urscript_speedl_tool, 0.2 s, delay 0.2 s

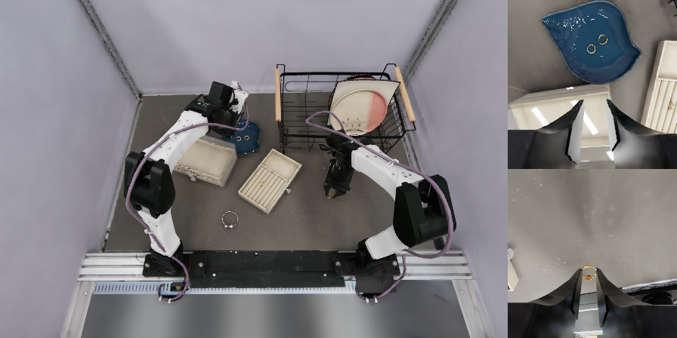R 235 875 385, 2 100 8, 91 2 -41, 20. L -113 786 585, 23 82 53, 86 9 -51, 30. Camera 946, -3 88 48, 100 3 0

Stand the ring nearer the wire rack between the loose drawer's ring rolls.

speedl(in_tool([-0.074, -0.116, -0.013, 0.00, -0.04, -0.07]), a=5) # right
rq_move(216) # right
speedl(in_tool([0.002, 0.038, -0.092, 0.01, 0.29, 0.35]), a=5) # left
rq_move(169) # left
